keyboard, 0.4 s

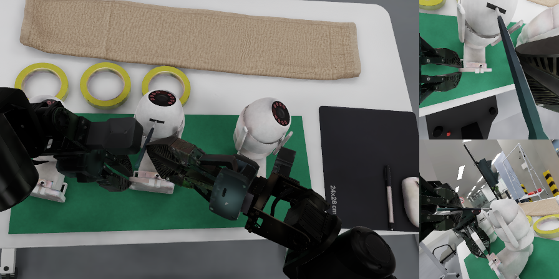R 0 627 217, -87 20 45, -9 83 -55, 7. L -47 786 213, 46 88 -6, -9 -2 -100, 10. Camera 851, 13 93 35, 99 -14 0

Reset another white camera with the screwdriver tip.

R> a3 r10 s11 i4 q2 l5 x7 L> r2 z24
